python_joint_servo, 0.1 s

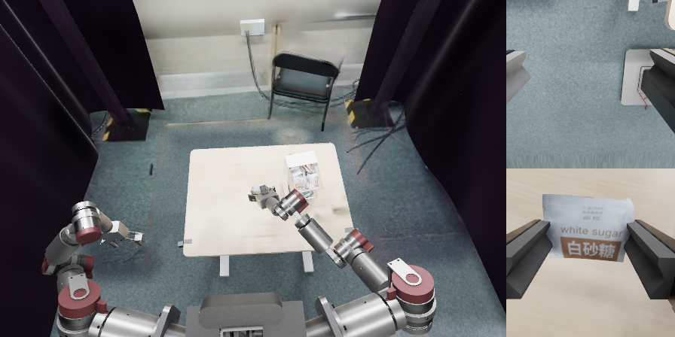R joints 149 -95 -114 -56 5 70 25, 583 -59 118, 65 20 -73, 29 -96 0, 53. L joints 36 47 -66 -115 -79 129 -69, 318 466 219, 1 -2 -100, 2 -100 2, 82. Camera -84 -30 1398, 53 0 -85, -4 -100 -2
right.servo_j([2.604, -1.658, -1.992, -0.978, 0.087, 1.227, 0.437])
right.gripper.move(0.053)
left.servo_j([0.635, 0.820, -1.143, -2.001, -1.376, 2.247, -1.203])
left.gripper.move(0.082)

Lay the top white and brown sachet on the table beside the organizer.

right.servo_j([2.556, -1.641, -2.029, -0.840, 0.122, 1.015, 0.416])
right.gripper.move(0.048)
